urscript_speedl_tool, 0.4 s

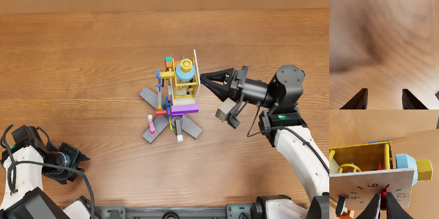R 101 622 305, -95 4 31, 0 -99 14, 8. L -245 862 133, 40 91 11, 39 -28 88, 36. Camera 913, 0 94 34, 100 0 0

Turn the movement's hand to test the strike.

speedl(in_tool([-0.006, 0.007, 0.001, 0.16, 0.00, 0.35]), a=5) # right
rq_move(255) # right
speedl(in_tool([0.000, 0.000, 0.000, 0.00, 0.00, 0.00]), a=5) # left
rq_move(159) # left
